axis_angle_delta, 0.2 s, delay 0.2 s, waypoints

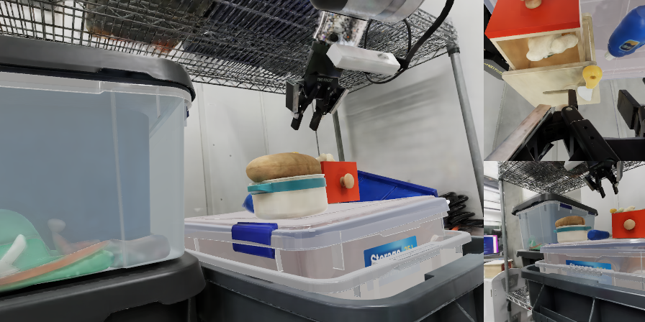R 734 -83 435, 67 -4 -74, 6 100 1, 46. Camera 267 334 291, 87 -47 13, -46 -88 -9

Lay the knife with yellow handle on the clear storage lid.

position: 1.9 0.2 -1.6; rotation: -0.95 0.31 -0.03 0.2; gripper: 4.6
